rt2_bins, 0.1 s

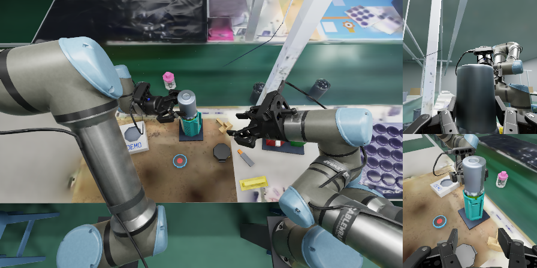R 346 -94 220, 37 67 -64, 87 -49 -1, 64. L 433 63 192, -26 -89 37, -96 29 1, 59. Camera 72 7 749, 41 1 -91, 0 -100 -1

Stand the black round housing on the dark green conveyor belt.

0 128 128 128 128 128 128 68 130 126 134 126 121 128 198
